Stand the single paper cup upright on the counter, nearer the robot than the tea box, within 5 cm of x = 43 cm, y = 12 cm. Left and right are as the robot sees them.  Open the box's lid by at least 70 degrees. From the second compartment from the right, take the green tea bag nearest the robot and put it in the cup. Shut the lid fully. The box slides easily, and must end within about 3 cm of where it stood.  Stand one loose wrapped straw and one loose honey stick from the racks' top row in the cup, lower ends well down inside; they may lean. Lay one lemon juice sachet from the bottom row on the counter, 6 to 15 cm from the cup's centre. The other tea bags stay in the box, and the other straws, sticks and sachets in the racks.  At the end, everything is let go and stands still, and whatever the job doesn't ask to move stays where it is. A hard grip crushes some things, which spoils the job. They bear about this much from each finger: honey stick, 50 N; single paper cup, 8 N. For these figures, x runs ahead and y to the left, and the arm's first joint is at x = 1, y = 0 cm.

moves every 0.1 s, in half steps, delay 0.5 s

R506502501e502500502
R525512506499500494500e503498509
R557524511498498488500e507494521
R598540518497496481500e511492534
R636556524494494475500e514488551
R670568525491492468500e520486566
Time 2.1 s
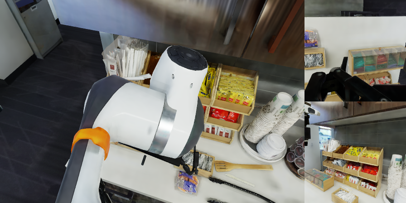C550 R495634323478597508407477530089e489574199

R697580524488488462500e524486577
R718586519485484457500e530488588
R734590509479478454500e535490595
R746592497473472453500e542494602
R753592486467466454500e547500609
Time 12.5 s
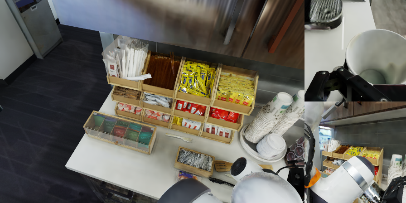C550 R637701286579553471466498406082e522583253

R406486507504490499500
R406486507504490499500
R397488510504488499500
R412488506504490499500
R410490508502490498500
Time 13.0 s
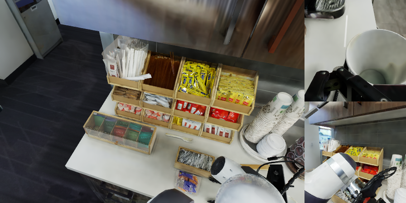C550 R622700290581553474471498404082e516579248

R407490509502490498500
R397492512504488499500
R412494508504490499500
R410494508504492499500
R407494509504492501500
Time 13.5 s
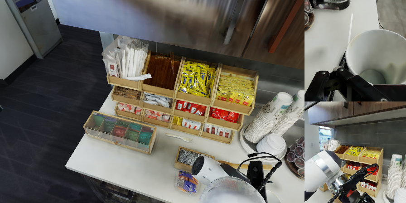C550 R608700293582553478476498403082e511576243

R398496514504490501500
R414494508504492501500
R414496508504490501500
R411496510504490501500
R402496515504488501500
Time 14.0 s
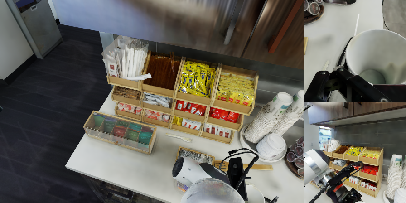C550 R594699297584553484483498402082e506574239

R418496509504490501500
R415496511504490499500
R415498511504490501500
R406498515504488501500
R421498510504490501500
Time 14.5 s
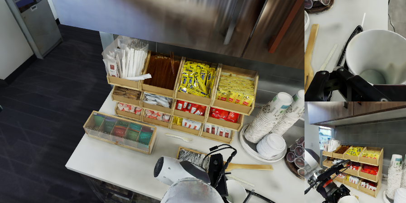C550 R577700303584553491490498400082e502573236

R419496511504490499500
R417496511504490499500
R408498516504488501500
R423498512504490501500
R423498512504490501500
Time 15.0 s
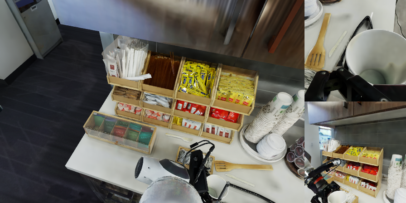C550 R562700308585553498498498400082e499572235

R421498512504490501500
R412498516502488500500
R427498513502490498500
R424498516502490498500
R422500520504490499500
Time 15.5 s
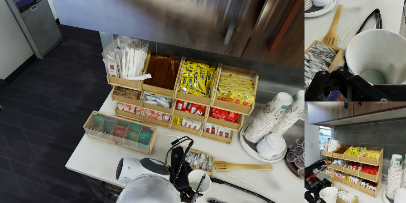C550 R548701313585553504506498400082e496572236

R413504526504488501500
R427504523504490501500
R427508523502492500500
R425510524502492498500
R414512529502490498500
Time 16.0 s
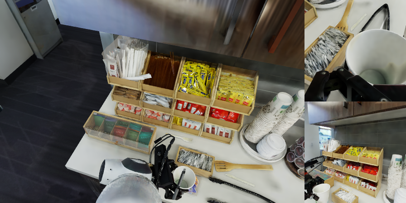C550 R534700317584553511514498401082e493572236

R433512524502492498500
R438528522502494498500
R442544521502496500500
R450544518
R459554514
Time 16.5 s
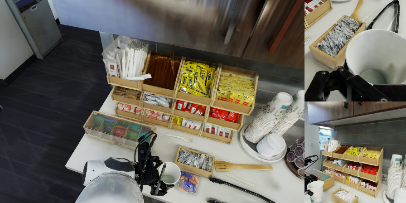C550 R521701321583553517521499402082e490573238

R472558510
R481558507
R487546508
R491538509
R494530509505498497500
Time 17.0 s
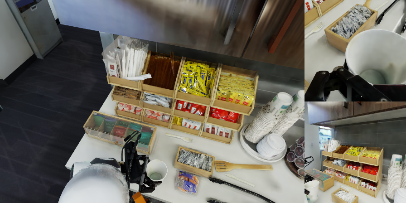C550 R508706326581554522527499404082e487575246

R496526510505496497500
R499518508505496497500
R499516508505496497500
R499516508505498497500
R501518508507498497500
